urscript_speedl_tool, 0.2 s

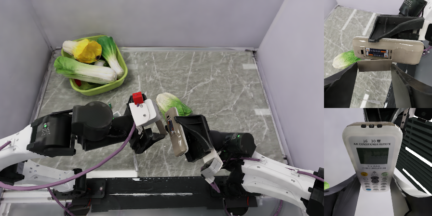R 49 564 273, -86 -49 -17, 48 -87 10, 49. L 3 529 261, 89 27 38, 37 10 -93, 56. Camera 961, 2 86 51, 100 -3 0

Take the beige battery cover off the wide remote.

speedl(in_tool([-0.005, 0.005, 0.001, 0.00, -0.03, 0.01]), a=5) # right
rq_move(237) # right
speedl(in_tool([-0.070, -0.155, 0.014, 0.11, -0.23, -0.04]), a=5) # left
rq_move(105) # left
